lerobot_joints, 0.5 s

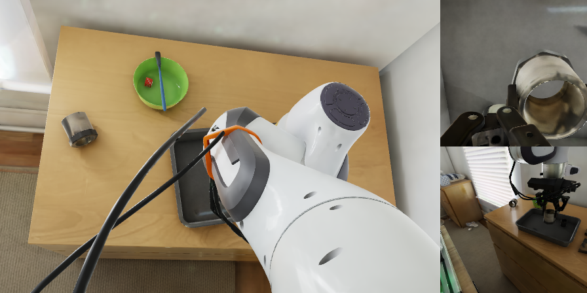R joints -31 21 5 -126 -2 149 -35, 502 -240 99, 0 0 -100, -17 99 0, 53. Camera 287 4 850, 32 -20 -93, 4 -97 23
{"j1.pos": -30.9, "j2.pos": 21.0, "j3.pos": 5.3, "j4.pos": -126.1, "j5.pos": -1.7, "j6.pos": 148.9, "j7.pos": -35.2, "grip.pos": 60}

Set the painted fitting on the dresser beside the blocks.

{"j1.pos": -35.0, "j2.pos": 25.3, "j3.pos": 3.3, "j4.pos": -117.3, "j5.pos": -0.8, "j6.pos": 144.2, "j7.pos": -37.1, "grip.pos": 15}
